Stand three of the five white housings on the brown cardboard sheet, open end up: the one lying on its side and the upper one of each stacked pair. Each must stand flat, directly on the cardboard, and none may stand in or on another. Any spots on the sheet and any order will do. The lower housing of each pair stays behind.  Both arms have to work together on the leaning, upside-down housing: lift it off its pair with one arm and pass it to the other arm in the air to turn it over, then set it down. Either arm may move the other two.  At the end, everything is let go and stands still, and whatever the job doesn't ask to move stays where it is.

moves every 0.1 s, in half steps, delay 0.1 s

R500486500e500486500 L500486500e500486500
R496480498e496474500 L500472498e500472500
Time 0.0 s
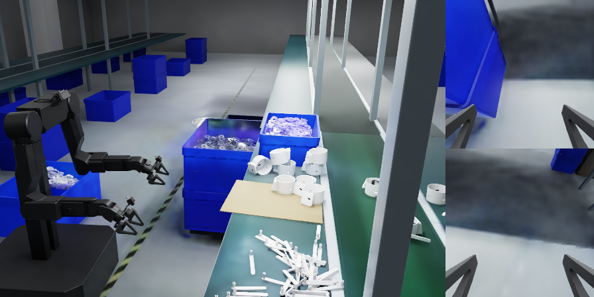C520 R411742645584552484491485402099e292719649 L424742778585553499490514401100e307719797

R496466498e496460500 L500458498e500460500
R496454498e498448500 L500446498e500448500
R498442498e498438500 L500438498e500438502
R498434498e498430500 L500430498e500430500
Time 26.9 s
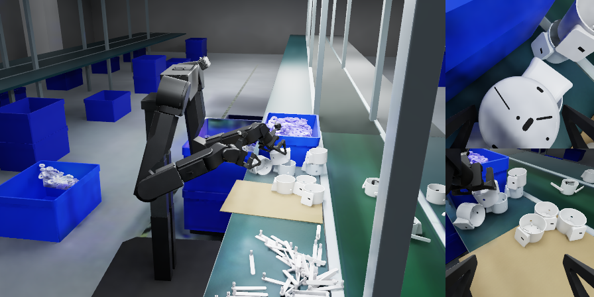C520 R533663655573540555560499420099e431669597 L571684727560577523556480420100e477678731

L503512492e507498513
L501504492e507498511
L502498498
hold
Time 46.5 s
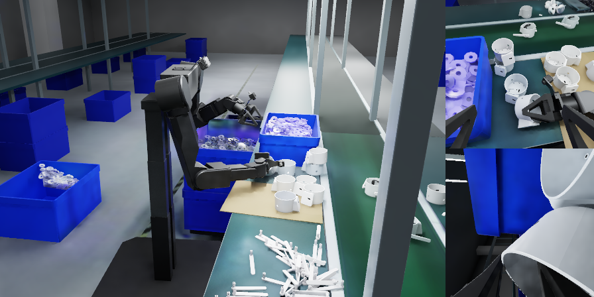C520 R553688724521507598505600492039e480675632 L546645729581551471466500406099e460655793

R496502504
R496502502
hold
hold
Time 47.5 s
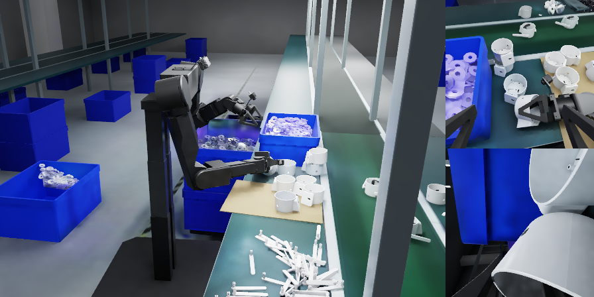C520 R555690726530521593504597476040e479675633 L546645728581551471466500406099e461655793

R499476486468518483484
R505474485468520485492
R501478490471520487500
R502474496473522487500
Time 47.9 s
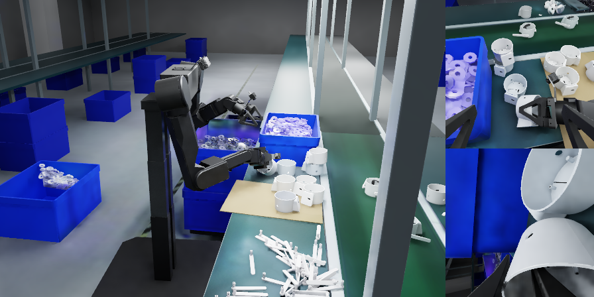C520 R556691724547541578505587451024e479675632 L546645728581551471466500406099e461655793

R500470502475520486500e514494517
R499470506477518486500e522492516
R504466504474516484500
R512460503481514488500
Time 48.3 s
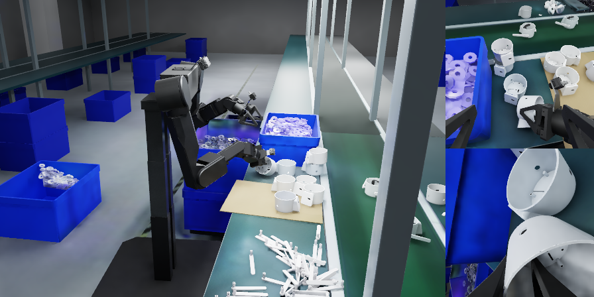C520 R555693722560555558500572431024e481675636 L546645728581551471466500406099e461655793

R511462505487512489500
R510466503495506490500
R509468507503500494500e518492496
R510472501505500493500e515494490
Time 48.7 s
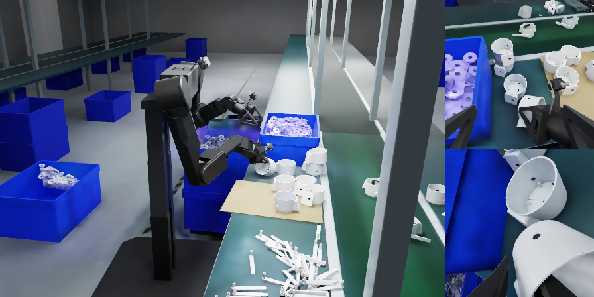C520 R556691723566559547497565424024e483674641 L546645728581551471466500406099e461655793

R512474497503500492500
R509482489
R507482491
R507486489
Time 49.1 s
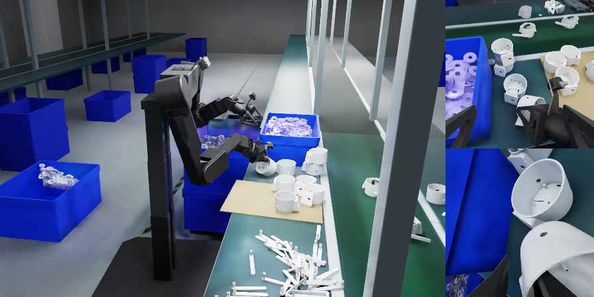C520 R556690724567557548498565424024e484673641 L546645728581551471466500406099e461655793

R505488491
R505492493
R504494496
R504496498
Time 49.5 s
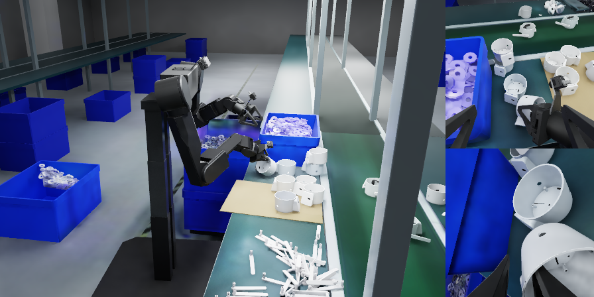C520 R557689723567556548499566425024e484673640 L546645728581551471466500406099e461655793

R502496498
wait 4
R502500500500500500476
R500500500500500500476
R500500500500500502490
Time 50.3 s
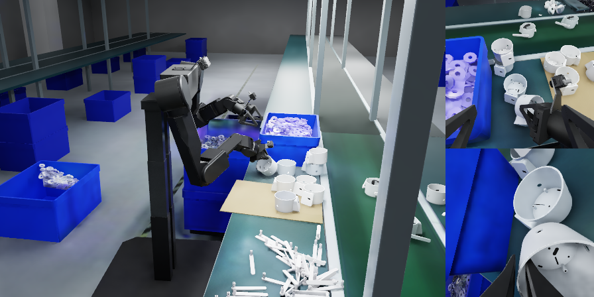C520 R557688723568556548499566425008e484673640 L546645728581551471466500406099e461655793

hold
hold
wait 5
R495486492
R492472483
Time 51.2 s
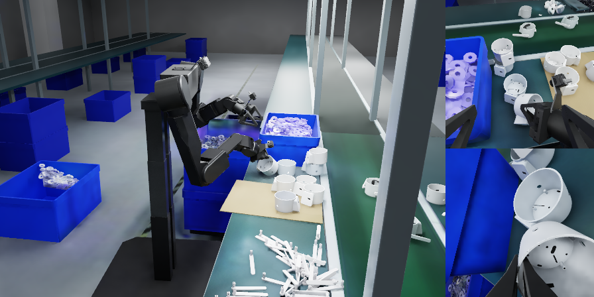C520 R557688723567556548498566425005e485673639 L546645728581551471466500406099e461655793

R487460473
R487450469501498494496
R484450475503498494496e515494464
R486452477504498496496e517492466
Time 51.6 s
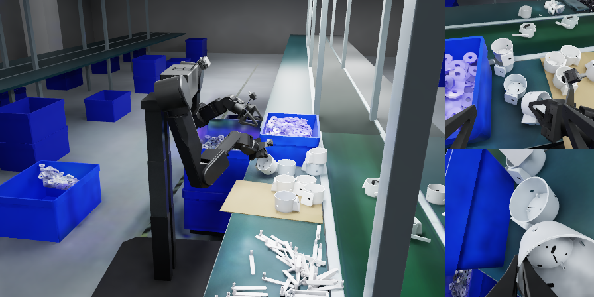C520 R555683717567558547496565424005e485673636 L546645728581551471466500406099e461655793

R491466491502496496496
R494478501
R493492507
R492492505
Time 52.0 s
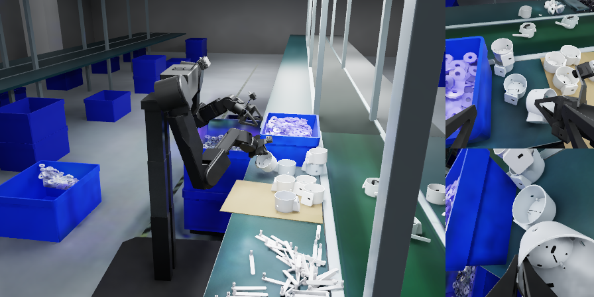C520 R555679714568557547498566425005e487673632 L546645728581551471466500406099e461655793

R494492505
R494492505
R494496503
R496498502
hold
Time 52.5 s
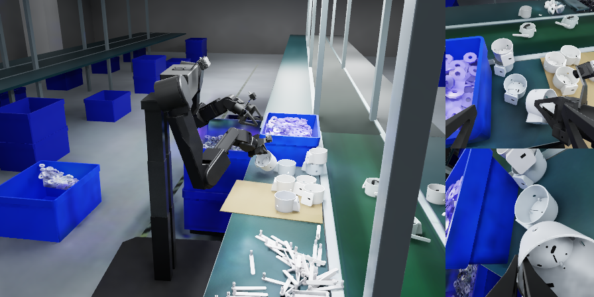C520 R554678714568556548499566425005e488673631 L546645728581551471466500406099e461655793

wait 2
R490496479492490501496
R482490458484478502496
R485478427474468499496
R486466415472464497496
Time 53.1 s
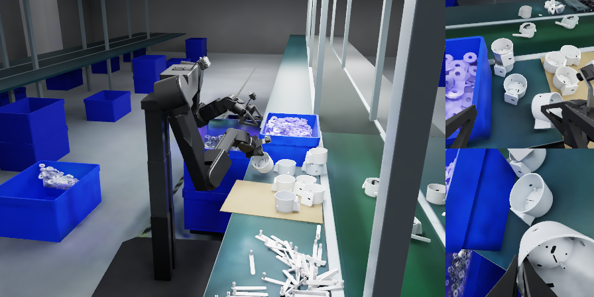C520 R549680709559563551505560420005e492670623 L546645728581551471466500406099e461655793

R477466412469458495496
R469480411468456499496
R469494409468456501496 Le495508490
R469500409468456501496 Le493510489
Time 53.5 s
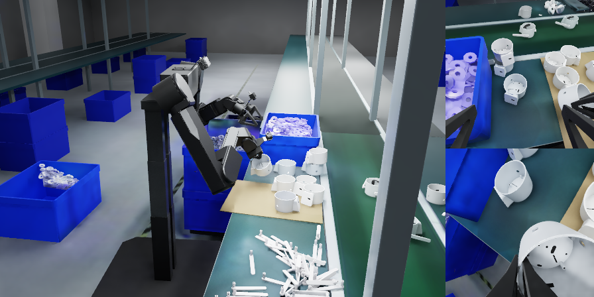C520 R543677692542575550530541414005e505655600 L546645728581551470465501406099e461656793

R467510407466456503496 L526508497498494504460
R469514405464458504496 L551518491503492510460
R473514404466460503496e496428422 L588522477503488510460
R471514406466458503496e491432431 L610524471503486512476
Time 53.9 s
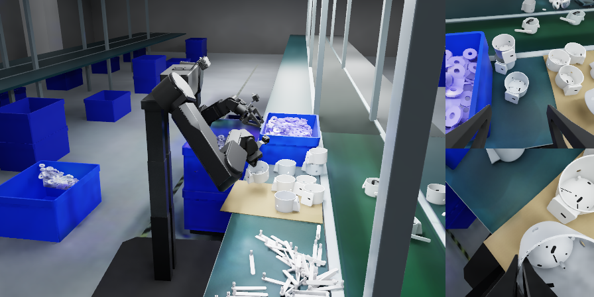C520 R536680673524588541558521421005e509639581 L551647728580555475470500405056e466659787

R471518404466460503496 L617536465502486518492
R475516404464460503496 L622538468504484518500
R482522415470466503496 L622540468504484518500
R485532427474472502496 L620542469504486518500
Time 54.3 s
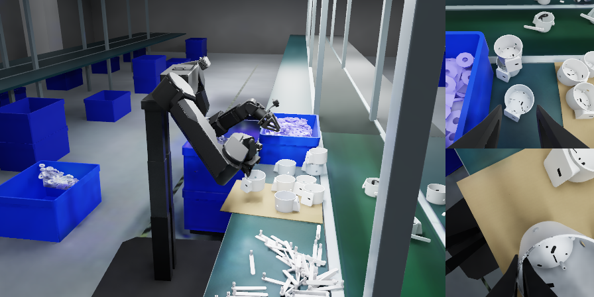C520 R528684656510596525580507440004e507627569 L572653722575564485481499402040e488665774

R491550447480484502496 L620540469506486520500
R502560460486492501496 L620540471506484522500e609470437
R506558477492498501496 L617536467504484520500
R508552483494504501496 L614536471506486518500
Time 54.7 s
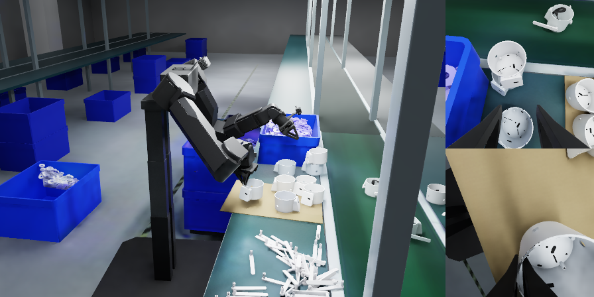C520 R525691648507598516588501452004e506623566 L594661716568573494492499400040e506662761

R503542492496504502496 L596532475505488516500
R502530496 L579528481505490516500
R504516502 L545514490505494510500
R504510504 L520502494
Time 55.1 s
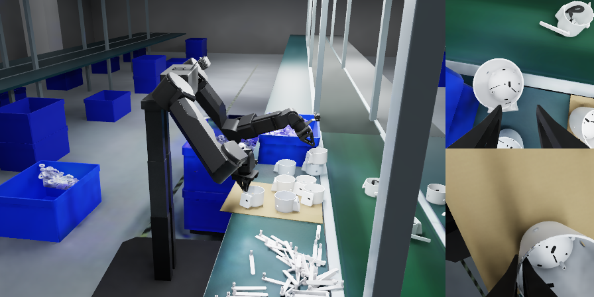C520 R526697645507599513587500451004e505625567 L610667712561579500500500400040e519657751

R503508506 L508494497
R503508506 L508492497
R503508506 L508492497
R503508506 L508490497
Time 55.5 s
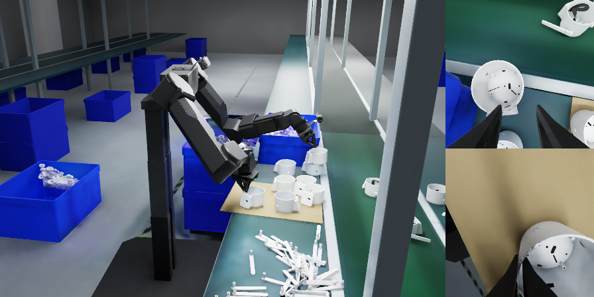C520 R526698645507599513587500451004e505625567 L611668712560580502501501400040e521656750

R500506504 L506490495
R500502504 L502494496
R500502504
hold
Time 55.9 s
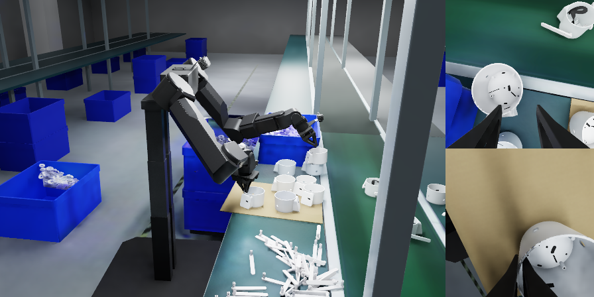C520 R526698645507599513587500450004e506625567 L612667711560580502501501400040e521655750

hold
hold
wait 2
R500502500500500502528 L510512501
R500502500500500502528 L518524500500498500500
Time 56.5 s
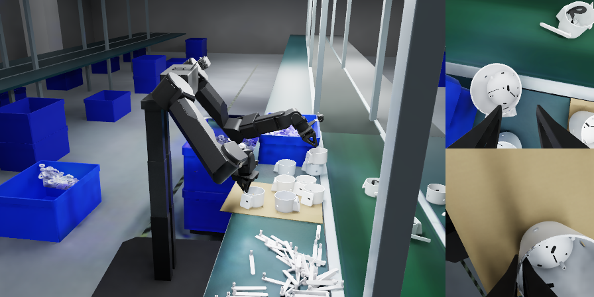C520 R526698646507599513587500450007e506625567 L612667711561579502500502400040e522655749

R500500500500500500522 L524540500
R500496498 L526544499498496504500
R500494498 L526546501499496506500
R500492496 L528546503499496506500
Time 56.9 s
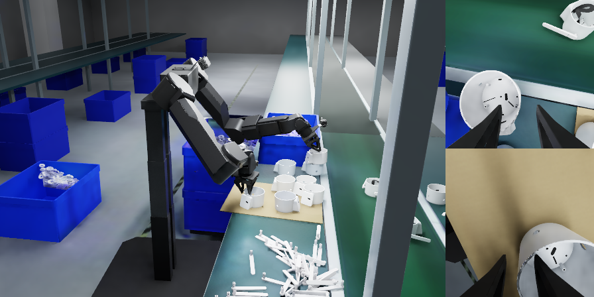C520 R526699646507599513587501450032e506626567 L617674710561579503501503400040e523655747

R500480496 L524540504
R499466494 L521534506
R499440490 L515528507
R504420482 L513522505
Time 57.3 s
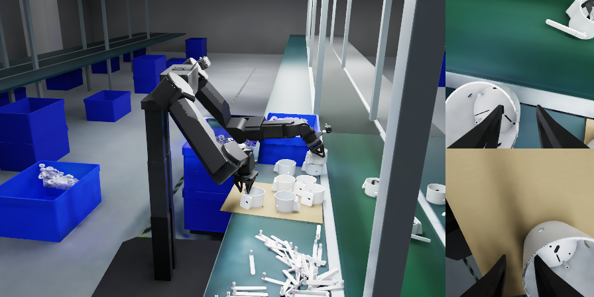C520 R524697646504599513587503451032e505625566 L622681710560580504502504400040e525653744

R506404463501500492500 L506512503
R499400450501500494500 L502504502
R493402428
R496406418501500494500
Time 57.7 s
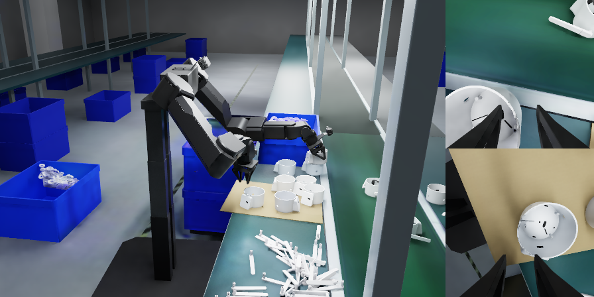C520 R523682639504599514587503451032e501615559 L623683711559581505502504400040e526653743

R496420422499502494500
R497432432499502494500
R499456466
R504476483497502494500
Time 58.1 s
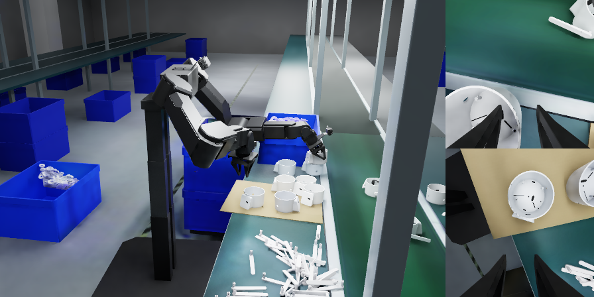C520 R522669625505599514587502451032e490602549 L623683711559581504503503400040e526653743

R500488500
R500488502
R500488502
R500490502
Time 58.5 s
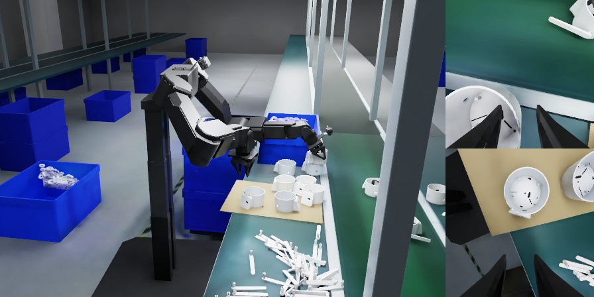C520 R522668624506599513587501450032e488601548 L623683711559581504503503400040e526653743

R502490500
R502494498
R502496500
hold
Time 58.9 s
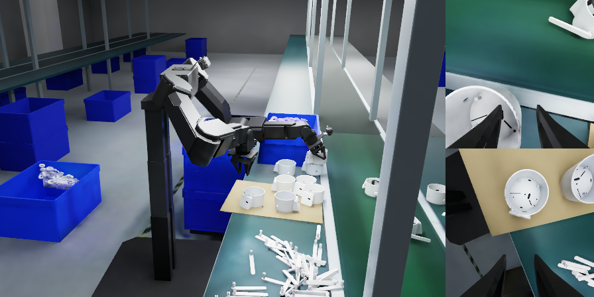C520 R522667625507599513587501451032e488601548 L623683711559581504503503400040e526653743

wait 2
L500498500500500500460
L500498500500500500460
L500498500500500500476
L500500500500500500492
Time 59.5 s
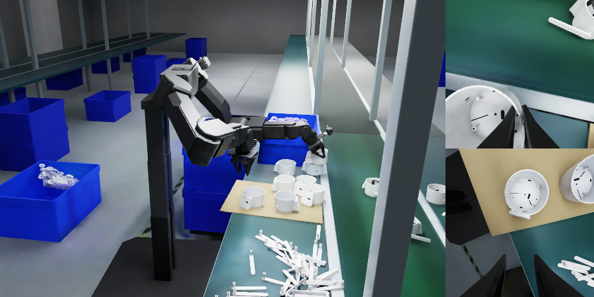C520 R522667625507599513587501451032e488601548 L623683711559581504503503400009e526653743

L500500500500500500492
L500500500500500500492
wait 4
L497486492
L497472486
L497456474
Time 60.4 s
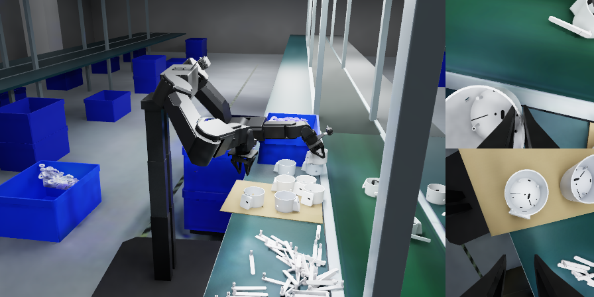C520 R522667625507599513587501451032e488601548 L622683711557582504503502400009e526653743

L500442464501504492492
L502436456499504492492
L498442456499504494492
L501458468501504494492
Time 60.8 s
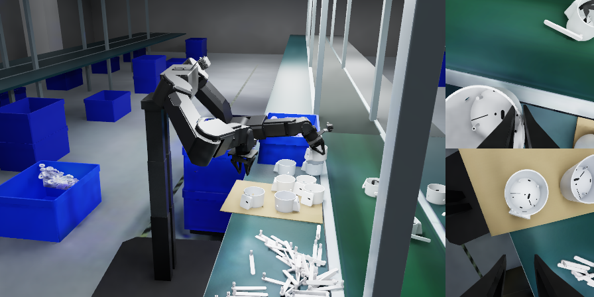C520 R522667625507599513587501451032e488601548 L621677708557582504504502400009e527652742

L502474480501504494492
L501484488
L499486490
L499486490
L499484490
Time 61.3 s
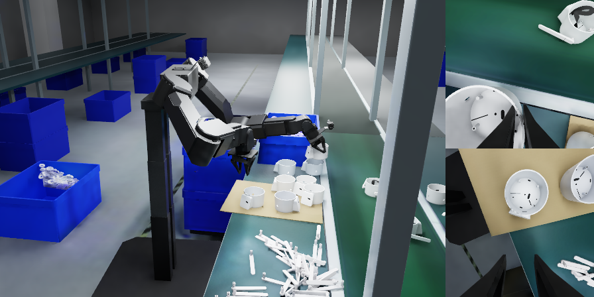C520 R522667625507599513587501451032e488601548 L622674706558582503503502400009e528651741

L499488490
L499492492
L500496496
L500496498
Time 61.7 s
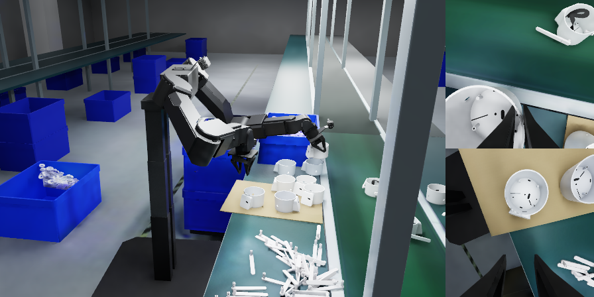C520 R522667625507599513587501451032e488601548 L622673705559581503503502400009e528651741

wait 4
L477496488499508494492
L456490478499514488492
L425496469500522484492
L405512473503526486492
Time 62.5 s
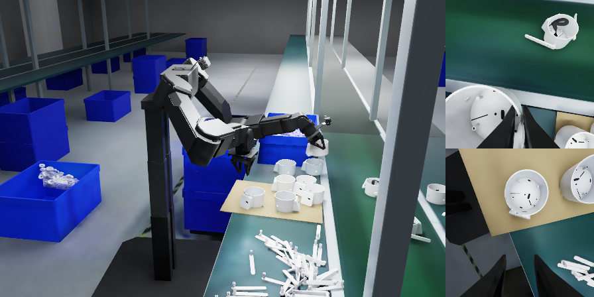C520 R522667625507599513587501451032e488601548 L617668699565576498496501400009e525654741

L397508472503528486492
L396496466502526484492
L394498462501522488492
L391510458500520496492
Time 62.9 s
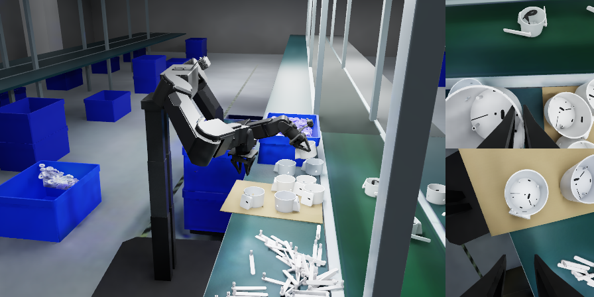C520 R522667625507599513587501451032e488601548 L599668691571569487478504403009e512663747

L392522462502516502492
L392528462503514506492
L392532460503514510492
L391530458503512510492
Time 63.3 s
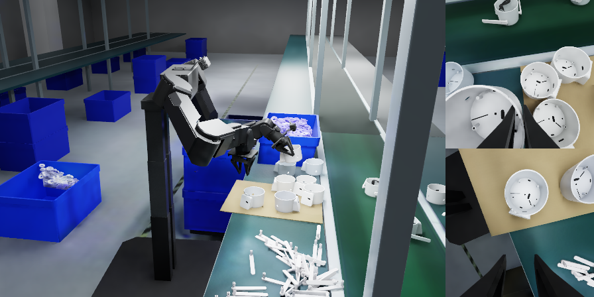C520 R522667625507599513587500451032e488601548 L579670683569569480467506406009e502669747

L391528452501512510492e434530478
L386528447499514510492e427530473
L384530449499512510492
L387530453501512510492
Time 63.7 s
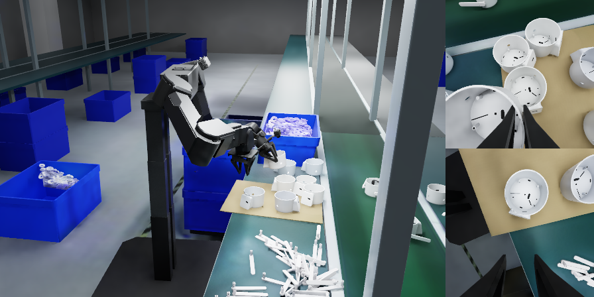C520 R522667625507599513587500451032e488601548 L559674674565573477460507408009e491674744

L397534454501512512492
L406540459501512514492
L429554473504508516492
L446568483506504518492e446510487
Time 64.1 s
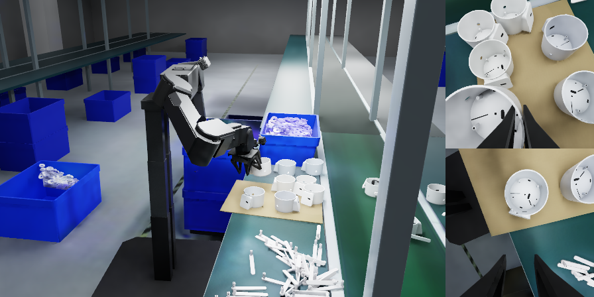C520 R522667625507599513587500451032e488601548 L542680666559576473453506412009e481677740

L469578493508502517492e459506490
L478588498510500519492
L491578509510498517492
L491568509507498513492
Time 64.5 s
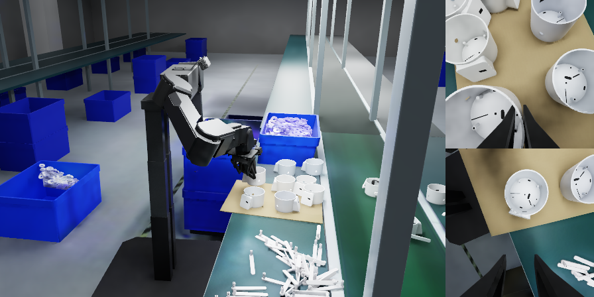C520 R522667625507599513587500451032e488601548 L537690663552581475450505413009e476678738

L491552507503498510492
L487544507503498510492
L487534509503498510492
L487526509503498508492
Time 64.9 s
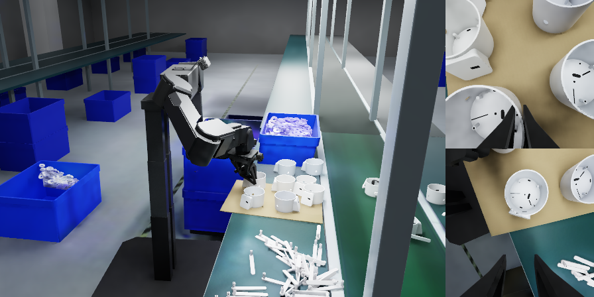C520 R522667625507599513587500451032e488601548 L538696663551583476450505413009e476678738

L489522509503498508492
L487522507503500506492
L489522507503498506492
L489522507503498506492
L491518507
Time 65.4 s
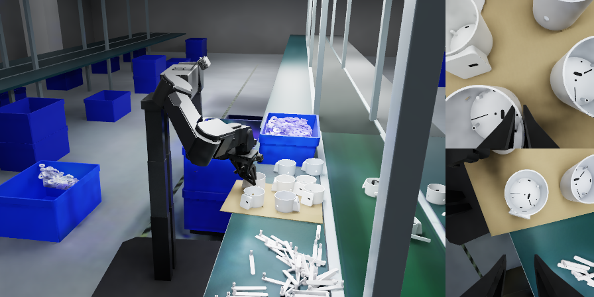C520 R522667625507599513587500451032e488601548 L537697663550583476451505413009e475678738

L496508504
L498504502
L498504502
L498504502
L498504502
L498502502
L498504502
L498504502
L498502502
L498502502
hold
L498502502500500502524
L498502502500500502524
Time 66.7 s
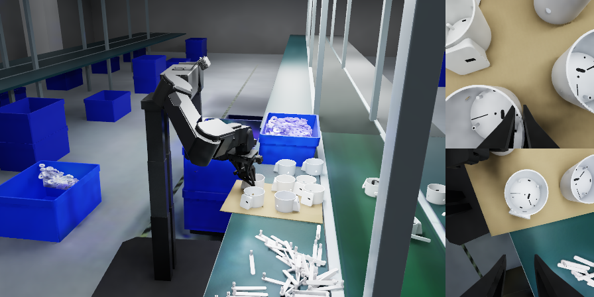C520 R522667625507599513587500451032e488601548 L536698663549584477451505413011e474678739

L500500500500500500518
L502494498
L502494498
L504492498
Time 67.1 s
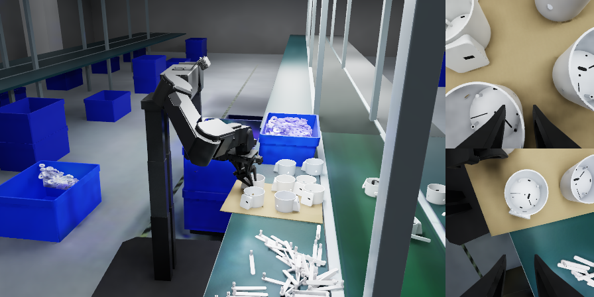C520 R522667625507599513587500451032e488601548 L536699664548585477451504413031e474678739

L500482498500502496500
L500472500
L496450504
L492434505497500492500
L491416509490502485500
